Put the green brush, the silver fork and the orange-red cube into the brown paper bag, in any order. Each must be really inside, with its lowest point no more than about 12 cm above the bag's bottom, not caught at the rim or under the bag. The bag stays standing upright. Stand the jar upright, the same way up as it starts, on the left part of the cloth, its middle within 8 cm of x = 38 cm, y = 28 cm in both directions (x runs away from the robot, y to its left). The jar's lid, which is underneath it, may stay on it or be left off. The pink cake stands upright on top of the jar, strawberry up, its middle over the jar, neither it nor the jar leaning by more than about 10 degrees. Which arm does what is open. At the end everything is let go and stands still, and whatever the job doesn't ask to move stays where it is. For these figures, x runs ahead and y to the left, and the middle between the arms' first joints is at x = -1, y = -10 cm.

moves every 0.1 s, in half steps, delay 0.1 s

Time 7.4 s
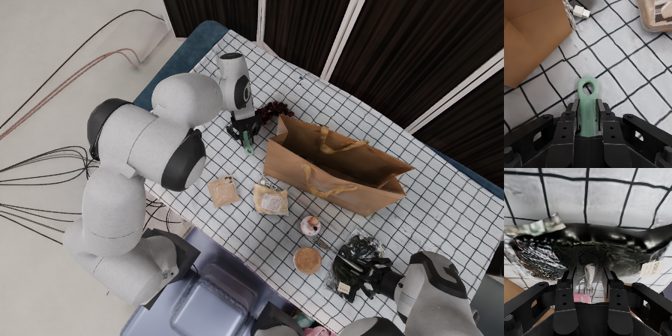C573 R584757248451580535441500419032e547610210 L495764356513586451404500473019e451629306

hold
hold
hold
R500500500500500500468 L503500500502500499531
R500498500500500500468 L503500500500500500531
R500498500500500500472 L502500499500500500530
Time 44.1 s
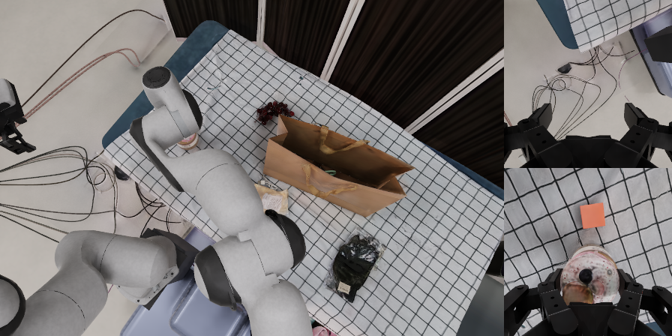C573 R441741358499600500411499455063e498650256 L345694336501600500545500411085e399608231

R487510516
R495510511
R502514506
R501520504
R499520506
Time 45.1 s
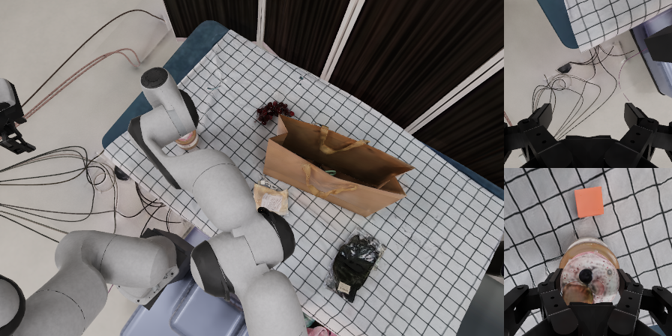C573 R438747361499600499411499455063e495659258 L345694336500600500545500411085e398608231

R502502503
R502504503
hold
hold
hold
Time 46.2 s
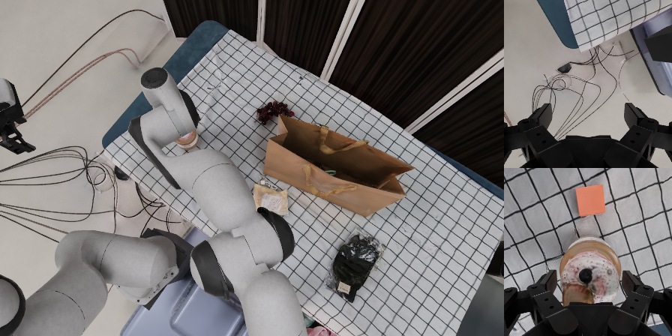C573 R438747362500600500411500455082e495658258 L345694336500600500545500411085e398608231

R502428499
R513400491
R525404483497496500500
R544448469498492501500
R554478459498492501500
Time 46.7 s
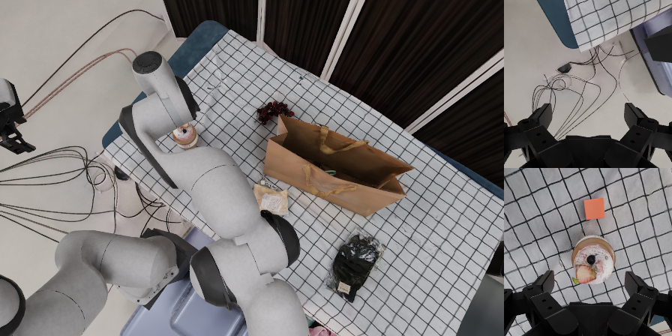C573 R442728360500600500412501453085e497649255 L345694336500600500545500411085e398608231

R546518448498490501500
R531538447498490501500
R512556450501490502500
R507554458501492502500
R503530473
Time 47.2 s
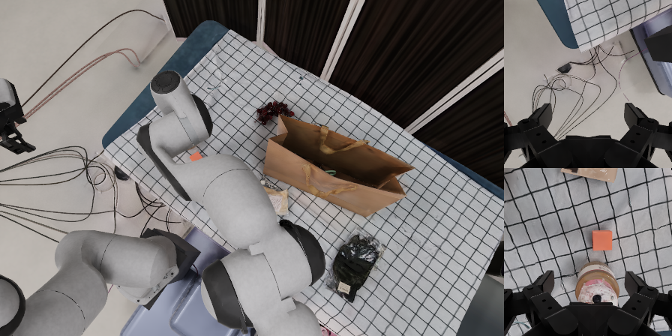C573 R450735349500600500416500445085e504636249 L345694336500600500545500411085e398608231

R501524480
R499524481
R498532477500498500500
R499526481
R499516488
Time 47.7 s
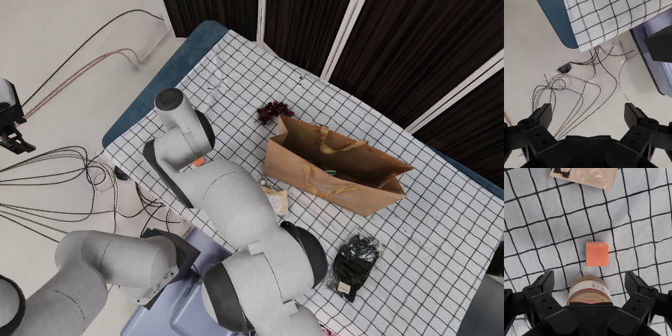C573 R450743344500600499417500444085e505634248 L345694336500600500545500411085e398608231

R499512488
R499512491
R499510491
R500510493
R500512493
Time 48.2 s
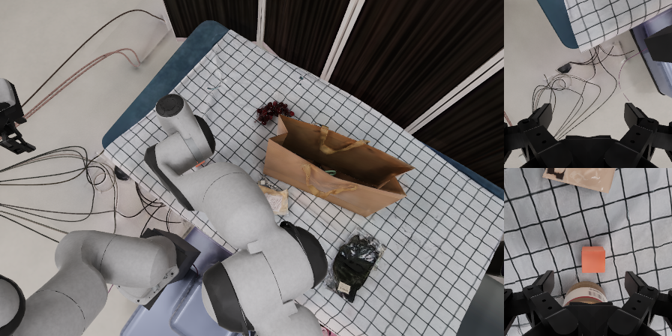C573 R450746342500600499417500444085e505634248 L345694336500600500545500411085e398608231

R499512491
R498508494
hold
hold
hold
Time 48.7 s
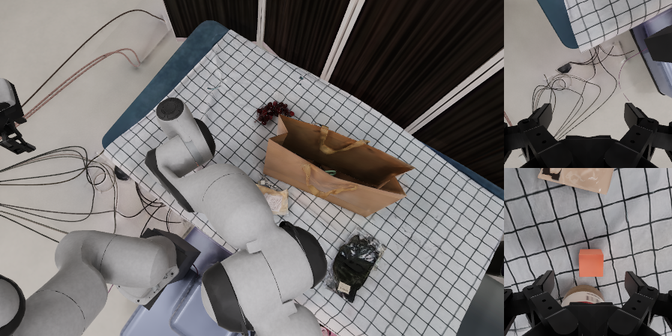C573 R449748341500600500417500444085e504635248 L345694336500600500545500411085e398608231

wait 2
R499518498500498500473
R497532500500496500473
R496534501500496500477
R498526504500498500486
R500514503500500500495
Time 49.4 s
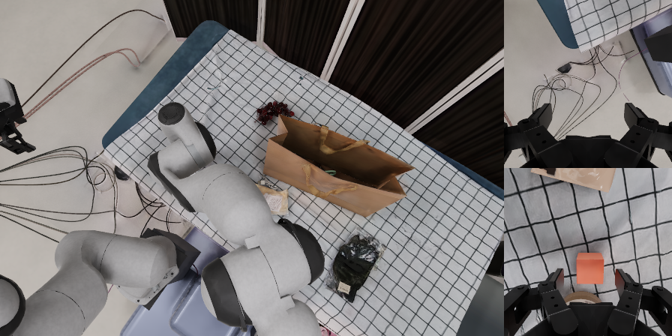C573 R449754340500600500418500442060e504637250 L345694336500600500545500411085e398608231

R498516501
R498520501
R498514501
R500512503
R497512502
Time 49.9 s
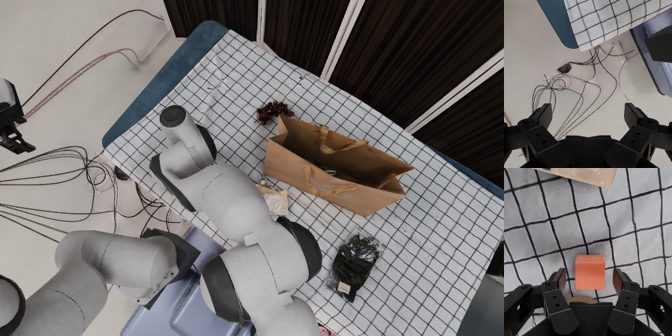C573 R449757340500600500418500442057e503638251 L345694336500600500545500411085e398608231

R497516502
R497510502
hold
hold
hold
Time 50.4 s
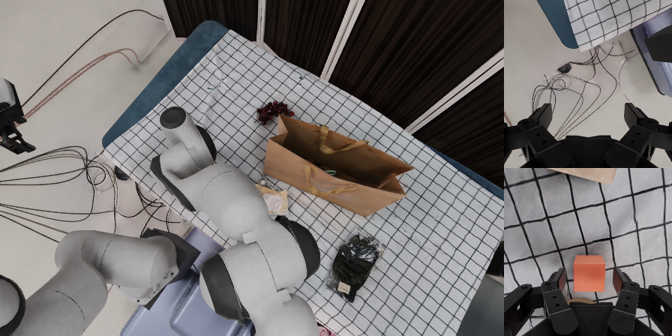C573 R448759341500600500418500442057e503640252 L345694336500600500545500411085e398608231

hold
hold
R501500502500500500460
R501500502500500500460
R500500500500500500460
R500500500500500500460
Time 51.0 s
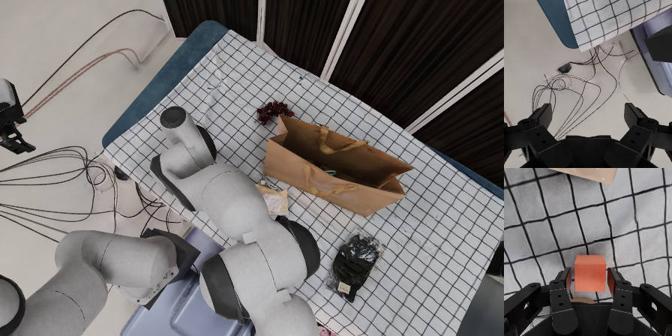C573 R449759341500600500418500442040e503640252 L345694336500600500545500411085e398608231

R500500500500500500464
R500500500500500500466
R500464500500500500466
R500428500500500500466
R521394485498506501490
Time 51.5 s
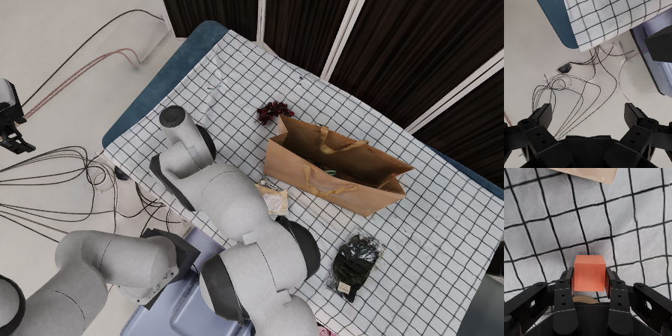C573 R449755341500600500418500442034e504638250 L345694336500600500545500411085e398608231

R543392467497512500490
R564404460497516500490
R564408462497516500490
R566410466496518498490
R572412467496522498490
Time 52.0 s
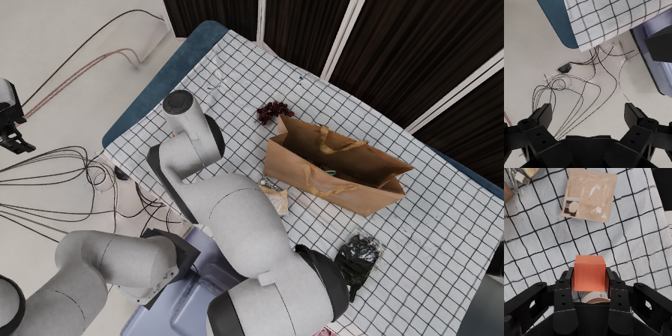C573 R461729335501600498412500453034e509621236 L345694336500600500545500411085e398608231

R576416469496522498490
R580418471497522500490
R582420474494524499490
R583422476494524499490
R585426479494526499490
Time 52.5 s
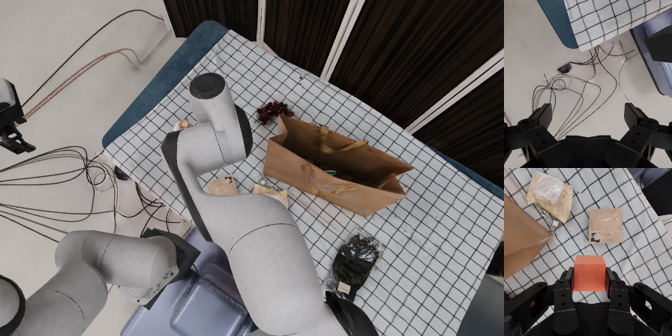C573 R482707328502600494404501473034e515611222 L345694336500600500545500411085e398608231

R588428482497526500490
R592432484496526501490
R593434486494526499490
R578448489494520499490
R562462491497516500490
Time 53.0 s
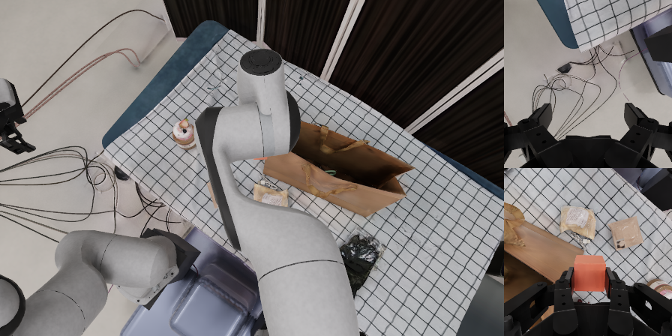C573 R506689325502599490400502497034e519607213 L345694336500600500545500411085e398608231

R553472492498514501490
R560470492498514501490
R564468494497514502490
R561472494496514501490
R561478494496514501490
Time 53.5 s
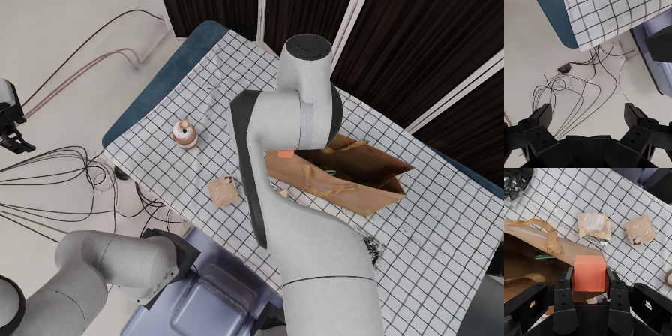C573 R523680323500599488401502511034e522606212 L345694336500600500545500411085e398608231

R565482496497514500490
R567486494498514501490
R567488494498512501490
R566498493497512502490
R566504493496512501490
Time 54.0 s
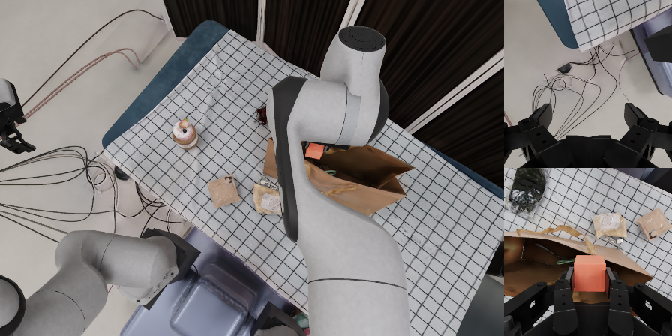C573 R540676322498599486403502524034e525607212 L345694336500600500545500411085e398608231

R565516491498512501490
R562520491498510501490
R556536490498510501490
R549550490498510501490
R534562493500508500490
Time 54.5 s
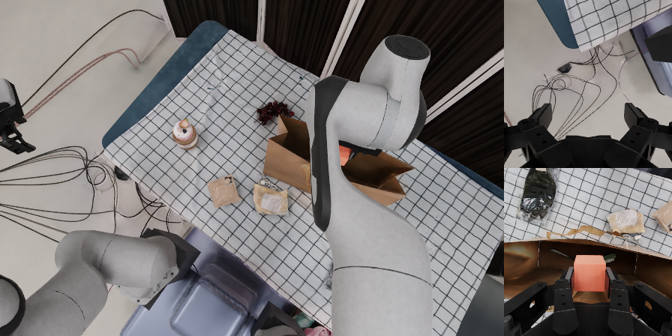C573 R557682319496598483406502534034e529608215 L345694336500600500545500411085e398608231

R525562490500508500490
R515566494
R512570496
R504572499
R502570499
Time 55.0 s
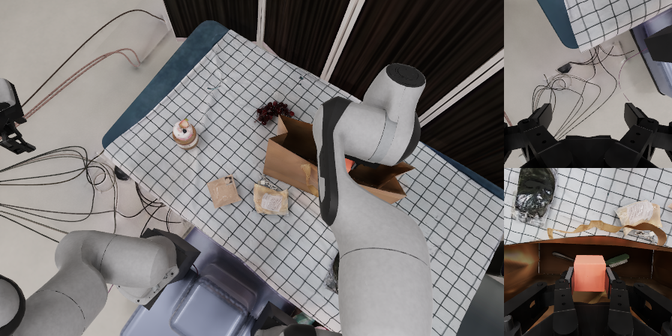C573 R562700317495598482408503538034e531609217 L345694336500600500545500411085e398608231

R500568500
R500572500
R500572500
R500566500
R500540500
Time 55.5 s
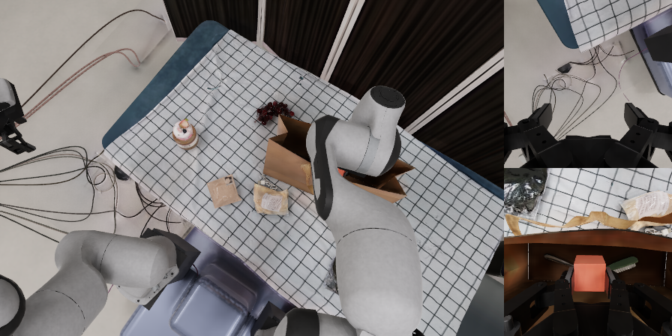C573 R562718317495598482408502538034e532611221 L345694336500600500545500411085e398608231

R500532500
R500530500
R500538500
R500534500
R500522500
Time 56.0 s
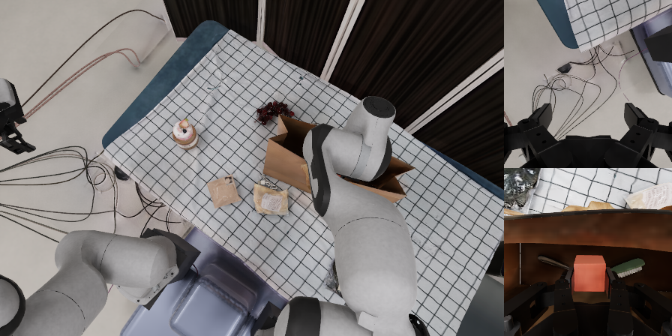C573 R562728317495598482408502538034e534613225 L345694336500600500545500411085e398608231

R502516499
R500516500
R500512500
R500512500
R500512500
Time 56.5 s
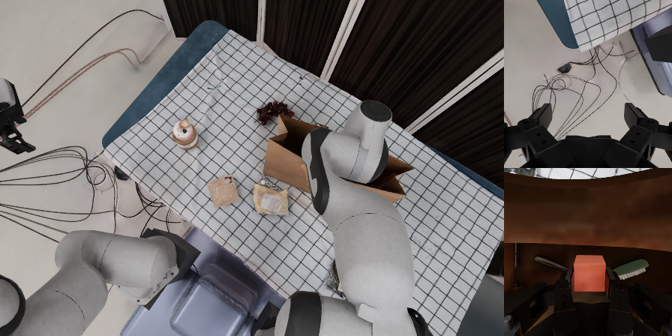C573 R562731317495598483408502538035e534614226 L345694336500600500545500411085e398608231

R500516500
R500510500
hold
hold
hold
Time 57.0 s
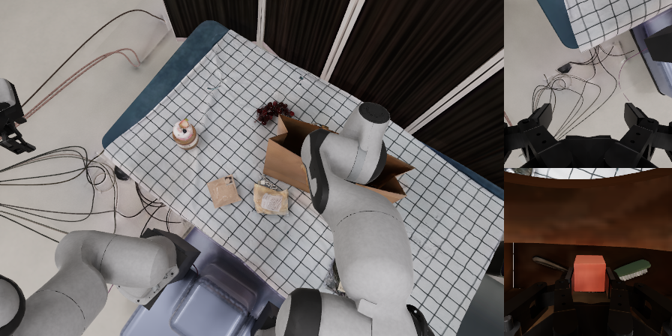C573 R562734317495598483408502538035e534615227 L345694336500600500545500411085e398608231

R500500497500500500525
R500500497500500500525
R500500500500500500525
R500500500500500500517
R500472500500500500509
